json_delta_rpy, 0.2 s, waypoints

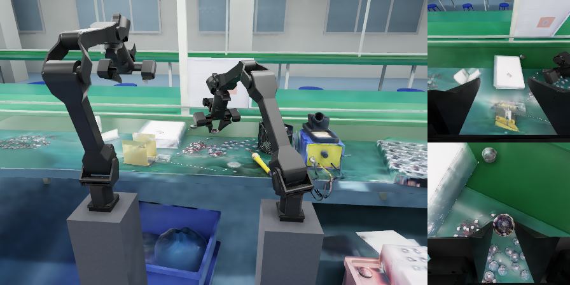R 495 -13 50, 41 19 -89, 43 -90 1, 35. L 352 261 273, 74 3 -67, 3 -100 -1, 86. Camera -655 -105 462, 92 8 -38, 8 -100 0

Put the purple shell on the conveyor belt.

{"right": {"position": {"x": 45.2, "y": -31.6, "z": -5.5}, "rotation": {"roll": 0.0, "pitch": 0.0, "yaw": -4.6}, "grip": 0.35}, "left": {"position": {"x": 0.1, "y": 0.0, "z": 0.1}, "rotation": {"roll": 0.0, "pitch": -0.1, "yaw": 0.0}}}
